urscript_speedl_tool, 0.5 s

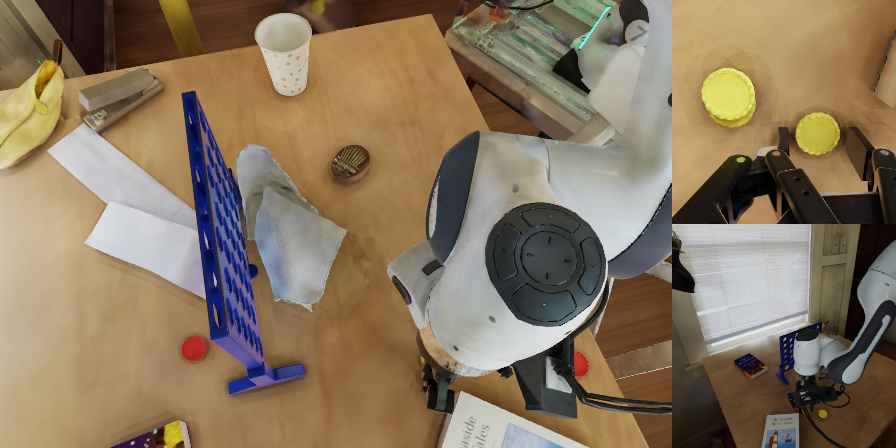R 117 577 91, 0 100 0, -19 0 -98, 47. Camera 587, -1 90 44, 100 1 0

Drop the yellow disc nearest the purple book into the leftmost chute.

speedl(in_tool([0.000, 0.000, -0.001, 0.00, -0.01, 0.00]), a=5)
rq_move(255)
